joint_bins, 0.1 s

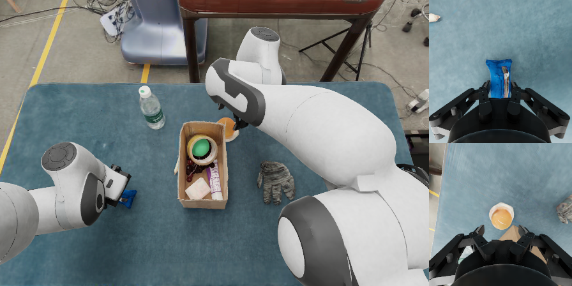R joints 6 43 6 -86 11 123 18, 669 -68 85, -13 21 -97, -85 -53 0, 85. L joints 0 15 5 -150 -5 164 74, 429 292 26, 0 0 -100, -94 34 0, 47. Camera 240 -23 855, 40 0 -92, 0 -100 0

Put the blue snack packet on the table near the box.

128 127 128 126 128 129 128 255 128 121 128 127 131 123 126 140
